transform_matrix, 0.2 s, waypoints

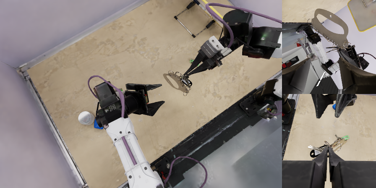R 250 -2 236, 1 96 -28, 100 1 8, 2. L 250 116 206, 3 -84 -55, 81 -30 50, 59. Camera 159 252 809, 20 -14 -97, -55 -83 0
right matrix: -0.077 0.997 0.008 0.250 0.276 0.014 0.961 -0.002 0.958 0.076 -0.276 0.236; gripper: 0.002
left matrix: 0.583 0.812 0.025 0.250 0.457 -0.302 -0.836 0.116 -0.672 0.499 -0.548 0.206; gripper: 0.059

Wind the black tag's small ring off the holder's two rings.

right matrix: -0.082 0.981 -0.175 0.220 0.393 0.193 0.899 -0.034 0.916 0.005 -0.402 0.221; gripper: 0.000
left matrix: 0.769 0.627 0.127 0.248 0.450 -0.390 -0.803 0.121 -0.454 0.675 -0.582 0.193; gripper: 0.060
